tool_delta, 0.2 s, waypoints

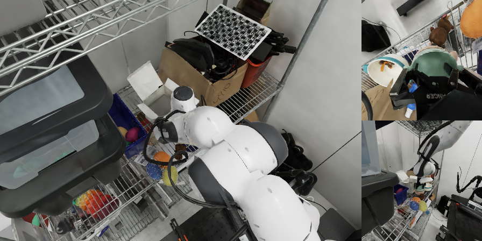R 10 1047 602, -1 99 14, -98 2 -20, 83. Camera 1098, 1 85 53, 100 -1 0

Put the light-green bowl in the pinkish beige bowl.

R496502505500500500505
